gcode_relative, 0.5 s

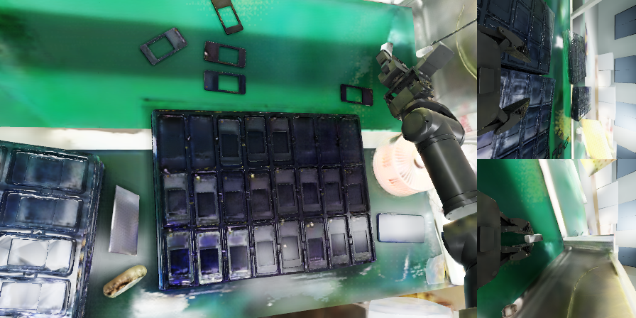R 482 -770 55, 56 -59 -57, -72 -69 0, 22. L 482 448 219, 76 -30 -58, -37 -93 -1, 92. Camera 341 80 845, 3 -37 -93, -37 -87 33

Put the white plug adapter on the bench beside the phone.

T1 G91 G1 X-11.2 Y13.8 Z14.8 A0.0 B0.0 C0.0 S4.2
